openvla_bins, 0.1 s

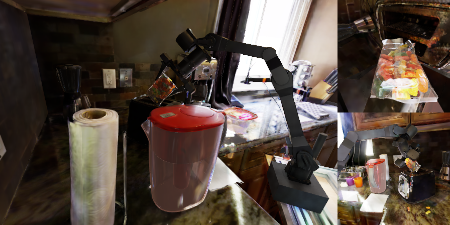R -19 -104 666, -76 63 18, 62 78 -8, 76. Camera 412, 7 -93 -37

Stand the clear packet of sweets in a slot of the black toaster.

127 129 129 128 128 127 206
